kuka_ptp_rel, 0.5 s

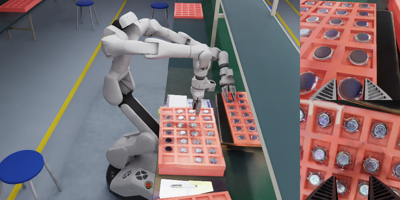R joints 38 -15 -117 -64 129 -79 -11, 377 -68 220, -4 4 -100, 64 -77 -5, 50. L joints 34 55 43 -48 -36 -4 -63, 484 340 97, 47 -64 -60, -81 -59 0, 43. Base. Head 0 55. Camera 868 -1489 1309, -41 72 -56, 87 50 0

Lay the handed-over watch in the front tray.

R: GRIP(49.7)
L: PTP_REL {A1 0.06, A2 -0.14, A3 -0.05, A4 0.27, A5 0.05, A6 -0.11, A7 -0.03}
L: GRIP(37.5)
